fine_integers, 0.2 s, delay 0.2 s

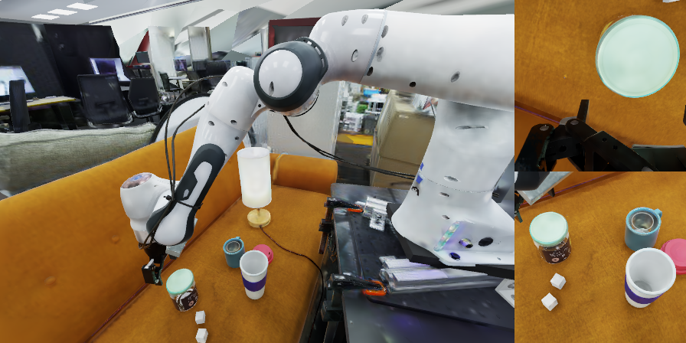R 691 90 145, 2 2 -100, -15 99 1, 89. Camera 279 424 732, 24 -85 -48, -97 -25 -4
69065,8999,14515,-2306,31134,229,8850

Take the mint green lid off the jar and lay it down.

69088,9383,12291,-2136,30993,269,8900
